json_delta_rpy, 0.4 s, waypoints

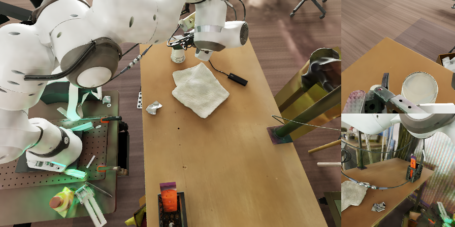R 515 441 213, -58 60 -56, 74 67 -4, 88. Camera 448 -244 825, 2 45 -89, 100 -6 -1

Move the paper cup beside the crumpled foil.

{"arm": {"position": {"x": -5.1, "y": 4.2, "z": -10.1}, "rotation": {"roll": 1.7, "pitch": -0.4, "yaw": -2.8}, "grip": 0.97}}
